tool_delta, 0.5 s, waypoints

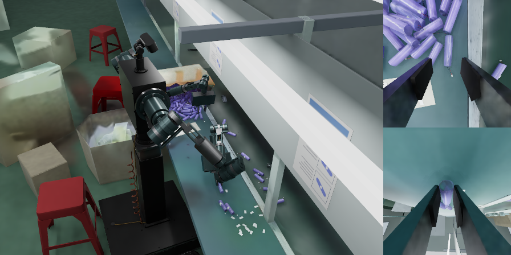R 145 1241 1297, 12 77 -62, 98 1 20, 17. L 68 1194 1953, -6 97 25, 98 1 20, 39. Camera 1269, 0 56 83, 100 0 0

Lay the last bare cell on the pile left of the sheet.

R514518435531500538483 L447498478488500547501
